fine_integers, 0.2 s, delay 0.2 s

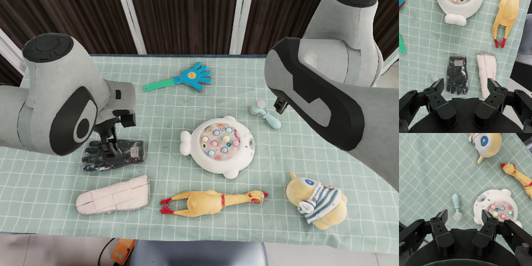R 587 -239 240, 0 0 -100, -69 72 0, 68. L 462 219 241, 0 0 -100, -98 -20 0, 85. Camera 210 -11 854, 40 2 -91, 5 -100 -1
58688,-23873,23952,11715,-29135,-12,6796,46165,21901,24120,24310,-19878,-24,8477

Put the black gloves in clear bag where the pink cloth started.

done
